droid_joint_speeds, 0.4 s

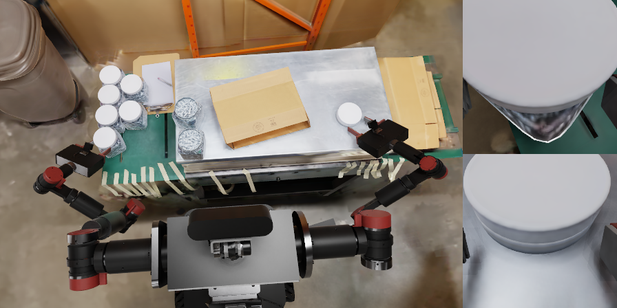R joints 112 -69 -38 -99 53 110 -56, 418 -511 197, 71 38 -59, 48 -88 0, 70. L joints -105 -92 44 -116 -34 105 57, 430 505 102, 66 -32 -68, -44 -90 0, 70. Camera -6 -3 1303, 29 -2 -96, -7 -100 0

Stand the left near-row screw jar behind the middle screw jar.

[0.24, 0.35, -0.21, -0.08, 0.03, 0.38, 0.44, 0.00, 0.00, 0.00, 0.00, 0.00, 0.00, 0.00, 0.00, 0.00]
